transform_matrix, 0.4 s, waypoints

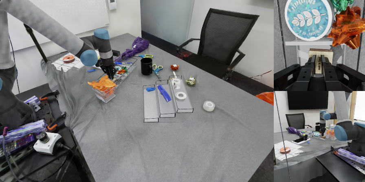R 541 16 48, 0 0 -100, 45 -89 0, 10. Camera 264 -727 611, 40 62 -67, 81 -58 -6
matrix: 0.891 0.454 -0.005 0.541 0.454 -0.891 0.000 0.016 -0.004 -0.002 -1.000 0.048; gripper: 0.010

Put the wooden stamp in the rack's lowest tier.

matrix: 0.891 0.454 -0.005 0.533 0.454 -0.891 0.000 0.007 -0.005 -0.002 -1.000 0.051; gripper: 0.030
